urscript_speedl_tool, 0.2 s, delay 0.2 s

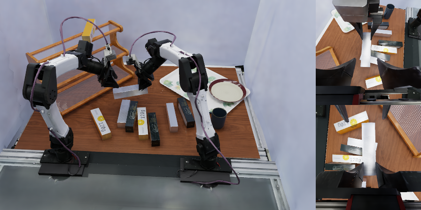R -83 853 1072, -70 70 -14, -17 3 99, 37. L -190 801 1051, 87 45 20, 23 -1 -97, 70. Camera 1005, 1 67 74, 100 -1 0

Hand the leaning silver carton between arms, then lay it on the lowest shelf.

speedl(in_tool([-0.002, 0.000, 0.002, -0.01, -0.01, 0.03]), a=5) # right
rq_move(255) # right
speedl(in_tool([-0.003, 0.005, 0.002, 0.00, 0.01, 0.02]), a=5) # left
rq_move(49) # left
